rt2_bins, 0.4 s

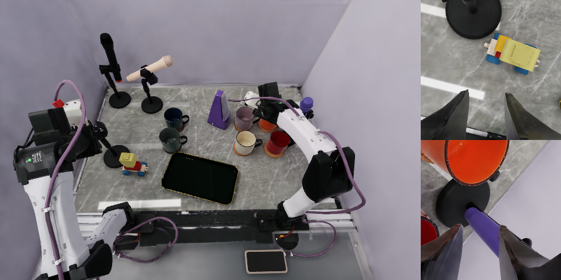R 411 -292 188, 63 -22 -74, 63 -41 66, 30. L 191 359 300, 67 17 -72, 25 -97 1, 30. Camera -124 7 858, 51 -3 -86, -2 -100 2

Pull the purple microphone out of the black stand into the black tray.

0 126 122 140 142 88 90 170 128 128 128 128 128 128 169
